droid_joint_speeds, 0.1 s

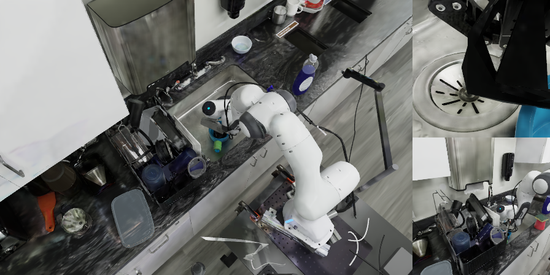R joints -6 66 -8 -88 -62 156 119, 662 -203 -126, 17 -50 -85, -95 -31 0, 9. Camera 46 510 1354, 34 -32 -89, -68 -73 0

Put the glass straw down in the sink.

[0.00, 0.00, 0.00, 0.01, 0.01, -0.01, -0.01, 1.00]
